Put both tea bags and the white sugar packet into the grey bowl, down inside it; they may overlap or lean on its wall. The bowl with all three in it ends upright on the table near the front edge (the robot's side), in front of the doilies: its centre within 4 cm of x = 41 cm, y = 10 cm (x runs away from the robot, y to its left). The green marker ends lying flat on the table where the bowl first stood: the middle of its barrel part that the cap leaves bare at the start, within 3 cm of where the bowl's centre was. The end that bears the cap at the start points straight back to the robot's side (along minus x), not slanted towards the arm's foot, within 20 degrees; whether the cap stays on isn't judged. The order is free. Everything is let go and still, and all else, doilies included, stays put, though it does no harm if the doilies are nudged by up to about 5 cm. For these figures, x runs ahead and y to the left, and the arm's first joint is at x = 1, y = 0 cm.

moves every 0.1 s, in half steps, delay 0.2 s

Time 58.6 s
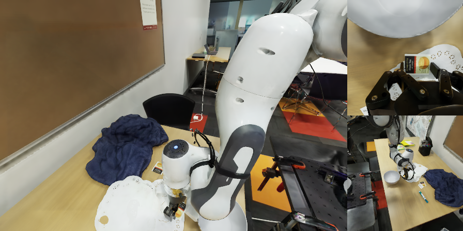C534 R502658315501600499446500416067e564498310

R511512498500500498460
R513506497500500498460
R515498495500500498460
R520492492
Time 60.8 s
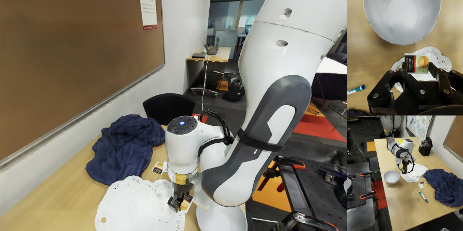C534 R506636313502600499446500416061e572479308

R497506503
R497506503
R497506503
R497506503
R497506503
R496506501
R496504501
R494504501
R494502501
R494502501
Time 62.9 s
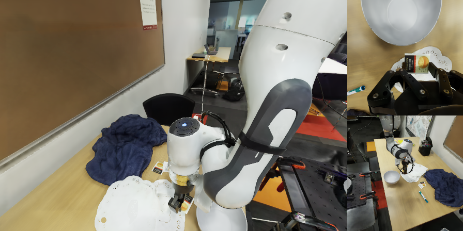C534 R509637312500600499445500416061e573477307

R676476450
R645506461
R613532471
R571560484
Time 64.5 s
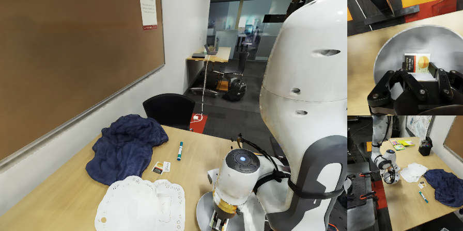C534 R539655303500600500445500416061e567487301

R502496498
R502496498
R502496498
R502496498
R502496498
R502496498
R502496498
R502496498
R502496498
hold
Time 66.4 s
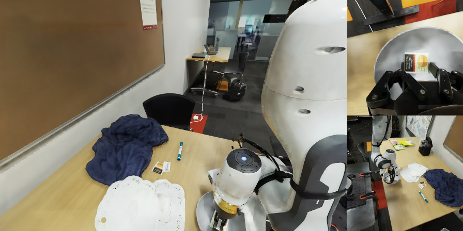C534 R539654302500600500445500416073e567485301

R497428505500482500500
R488380520500470500500
R483344531501462496500
R456366572501458494500
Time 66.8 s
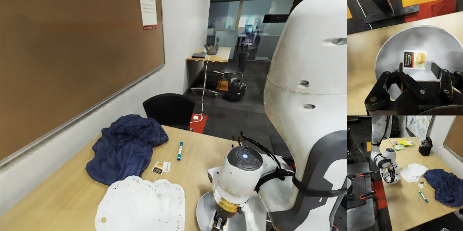C534 R537649303498600500450499413073e571480302

R434398609501454494500
R416448637501454496500
R402490653501454496500
R391518655501454494500
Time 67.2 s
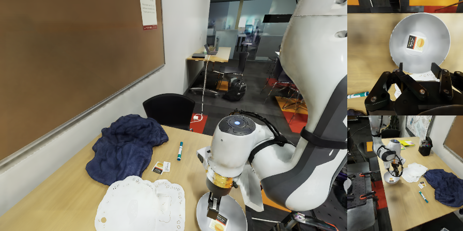C534 R528630314498600500468499405073e580469309

R382534649501452494500
R376546641501452494500
R372552638501452496500
R383566628501466496500
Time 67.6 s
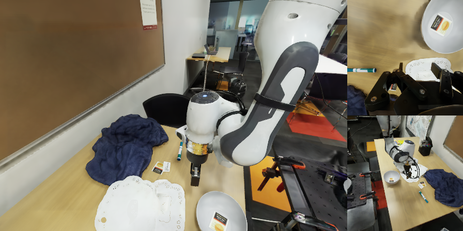C534 R514628336499600500489500401073e582472322

R395578619501478496500
R408598603501486496500
R419614591501490496500
R433622574501494494500
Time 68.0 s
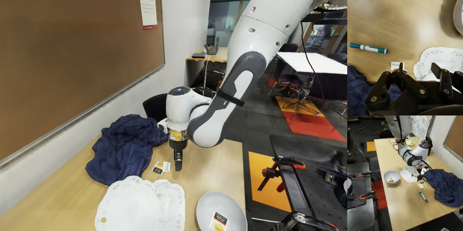C534 R500634353498600499502499400073e578485331

R444624564501496494500
R460596545501496496500
R473566533503496497500
R485540523503496497500
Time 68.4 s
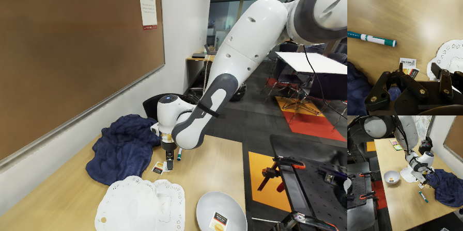C534 R493647361499600499503499400073e574499336

R490524518503496495500
R495518515503496495500
R497518512503496495500
R498518510503496497500
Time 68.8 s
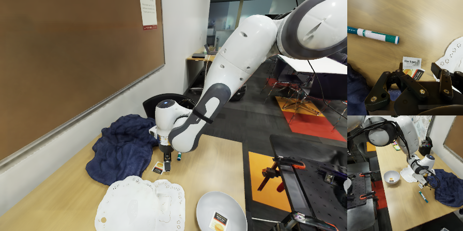C534 R491650363499600499503499400073e572505337

R498516508
R499510506
R497504503
R500498502
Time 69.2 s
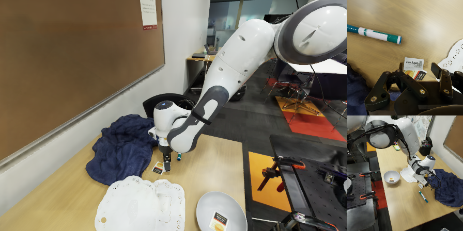C534 R491652364500600499504499400073e572507337

R500494500
R500494498
R503496497
R503496497
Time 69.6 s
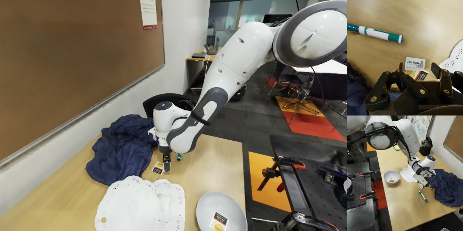C534 R490653364500600500505500400073e572508337

R504496499
R504496499
R504496499
R504496499
R504496499
R504496499
R504496499
R504496499
R504496499
R504498499
R504498499
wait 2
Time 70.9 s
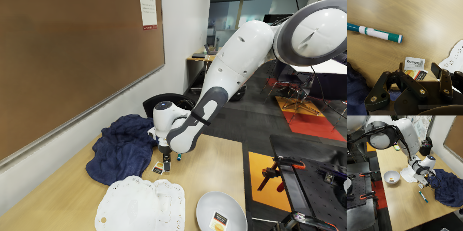C534 R491652364500600500505500400073e572507337

hold
hold
hold
R498508502500508500500
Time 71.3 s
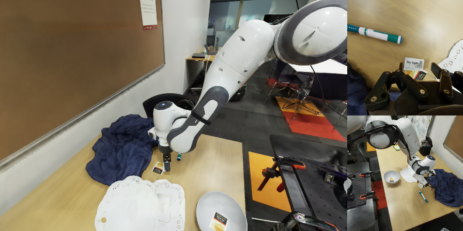C534 R491652364501600500505500400073e572507337

R498514502500514500500
R498516502500516500500
R498522502500516500500
R496528501500516500500
R494530501500514500500
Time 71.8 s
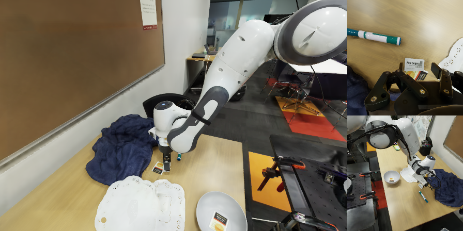C534 R491652364501600500498500400073e572507337

R490532500500510502500
R486534499500506502500
R484532501
R481532502
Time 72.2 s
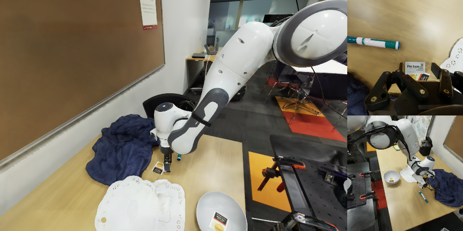C534 R493654364502600500493500400073e572508337

R479532504
R476530505
R476530505
R476532505
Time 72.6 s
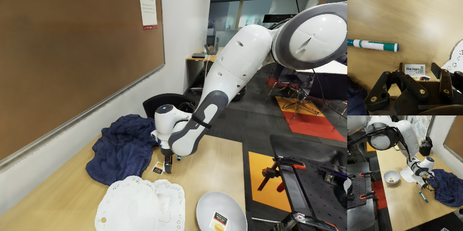C534 R494656364503600500493500400073e571509337

R476532505
R477532503
R475532503
R475532503501502506500
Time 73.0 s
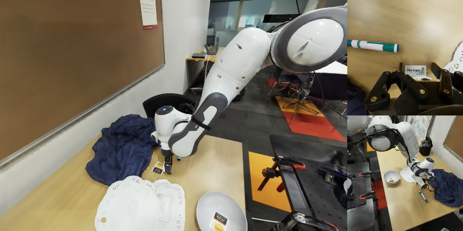C534 R494658364503600500493500400073e571511337

R474534505501502506500
R476536505501502506500
R476540505501502506500
R500500500500500500500
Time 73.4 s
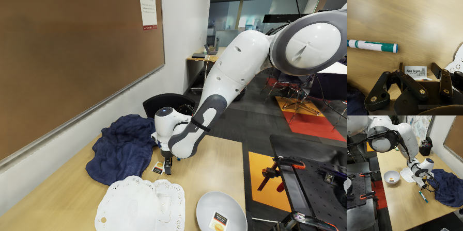C534 R493659364503600500493500400073e571512336

hold
hold
hold
hold
hold
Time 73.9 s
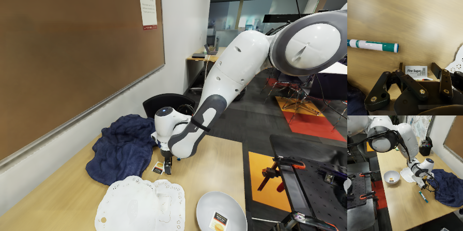C534 R493659364503600500493500400073e571512336

R497500497500498500490
R498500500500498502490
R498500502500498502460e505502507
R503506503500500500460
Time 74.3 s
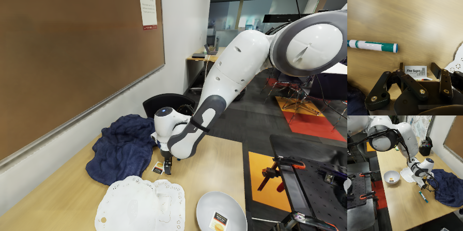C534 R493658363503600500492500400062e570511335

R502506502500500500460
R503508503500500500460
R503490503500500500460
R502474502500500500460
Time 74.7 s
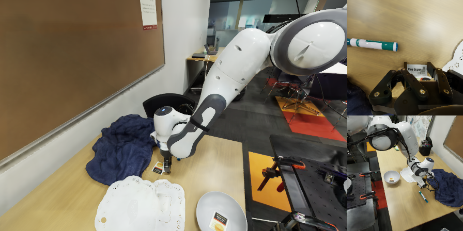C534 R493657363503600500493500400054e570511335

R504436499
R506400493
R510378482
R519368469
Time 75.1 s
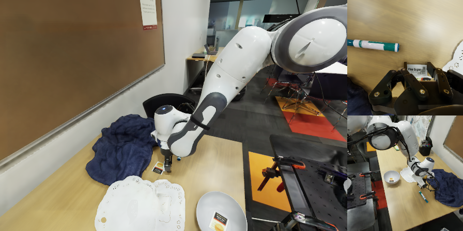C534 R493654364503600500492501400054e571507335

R523400470
R524436474
R518468481
R513486486
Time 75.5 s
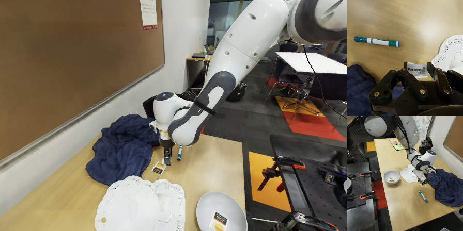C534 R494639362502600501494501400054e574496334

R504492491
R499492494
R495488497
R496490499
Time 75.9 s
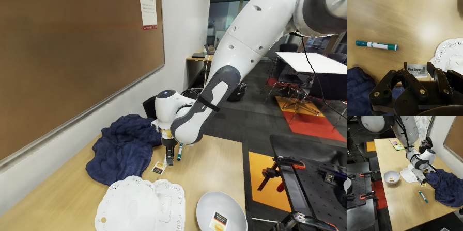C534 R496639361503600500493500400054e575493334

R498492500
hold
hold
hold
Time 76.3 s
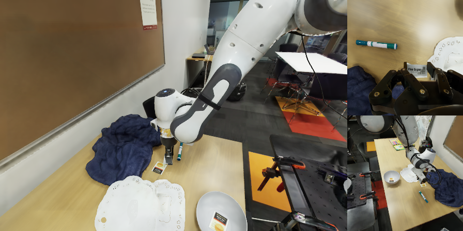C534 R495637361503600500492500400054e575492334

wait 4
R517498477
R537494453500500502490
R563486415
R581476388501500506490
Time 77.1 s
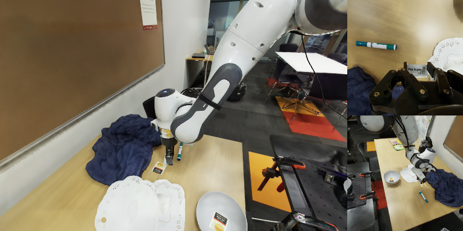C534 R497638359504600499492500400054e576490333

R595470371500500508490
R604464365502500509490
R610464368503500507490
R611464374503500507490
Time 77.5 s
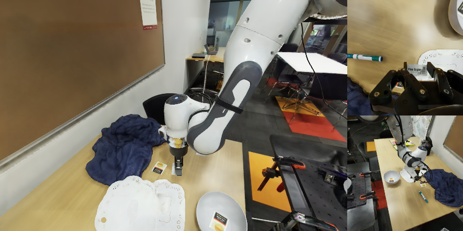C534 R509637341503600498493498400054e578482328

R609466380505500505490
R607470382505502505490
R598480388505502505490
R590488392505502507490
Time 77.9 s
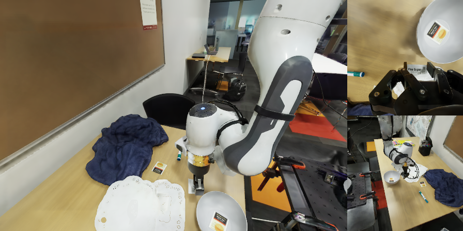C534 R525634320503600498493498400054e580472319

R566516420503502507490
R547542444503502507490
R521570476503502507490
R503594497503502507490
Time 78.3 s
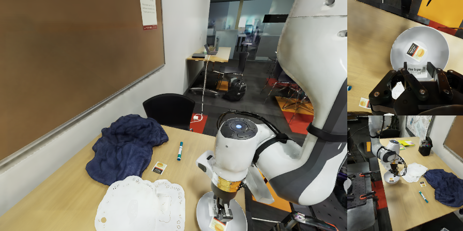C534 R539635303504600498494499400054e579470308

R491604506503502507490
R481606512503502507490
R470582514502502509490
R466556515502502509490
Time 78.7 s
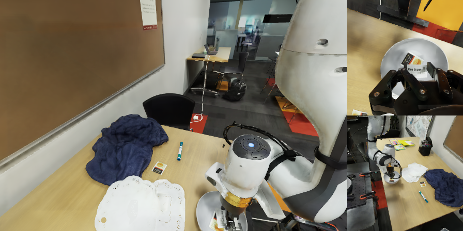C534 R544646301504600498493498400054e573477304

R466532515504502509490
R466516517505502507490
R468510516505502507490
R470508514505500507490
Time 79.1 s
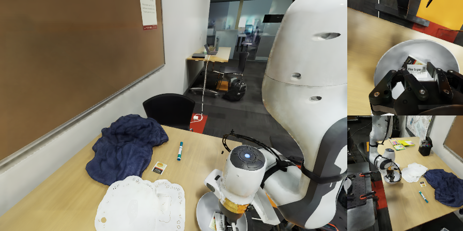C534 R543652301503600498493498400054e569483304

R477510511503500507490
R488510508
R495510503
R500506502
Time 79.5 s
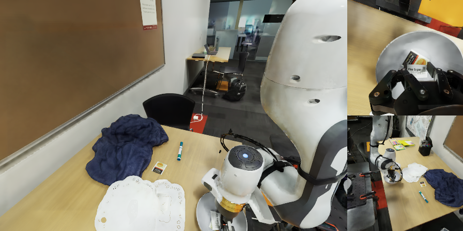C534 R540652302500600499493499400054e568484303

hold
hold
R500496502
R500496502
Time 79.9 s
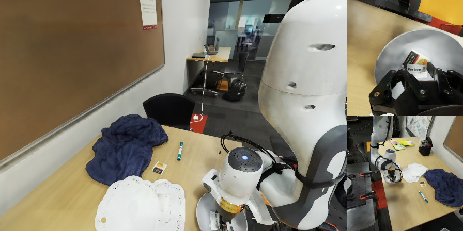C534 R540654302500600499492499400054e567486302

R502496500
R502496500
R502496500
R502496500
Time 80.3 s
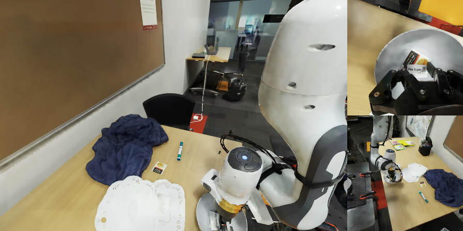C534 R539654302500600499493499400054e567485302

R502496500
R502496500
R502496500
R502496500
R502496500
R502496500
R502496500
R502496498
R504498499
R505498497
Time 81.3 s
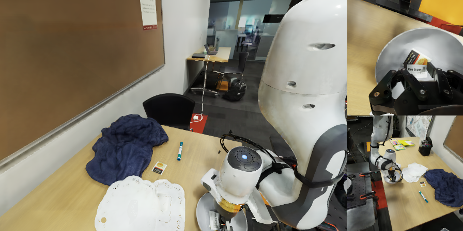C534 R539653303499600499493499400054e568485302

R504498499500500498514
R502498498500500498512
R500500498500500498512
R500500498500500498507
R500466500500506498500
